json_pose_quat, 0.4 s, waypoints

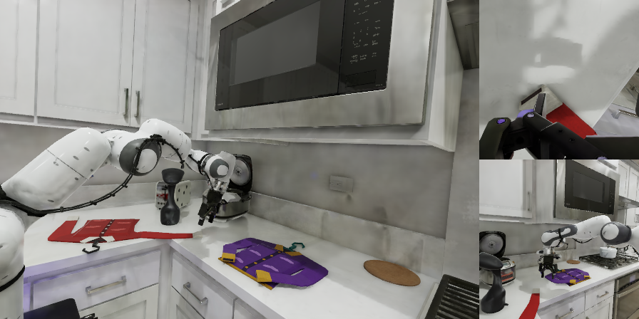R 676 148 88, -21 14 -97, -91 -40 14, 87. Camera 29 -705 440, 70 71 -4, 71 -70 7
{"arm": {"position": [0.676, 0.148, 0.088], "rotation": [0.002, -0.827, 0.548, 0.126], "gripper": 0.087}}

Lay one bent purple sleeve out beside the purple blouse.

{"arm": {"position": [0.649, 0.047, 0.090], "rotation": [-0.013, -0.638, 0.768, 0.059]}}
